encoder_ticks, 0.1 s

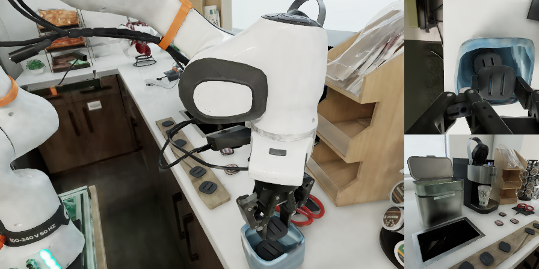R joints -47 3 11 -130 0 134 54, 424 -304 99, 0 0 -100, 100 0 0, 44. Camera 206 -551 478, 32 81 -49, 91 -42 -9
1517,2085,2172,564,2053,3575,2659,44

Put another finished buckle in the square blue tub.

1518,2091,2172,559,2053,3587,2660,4
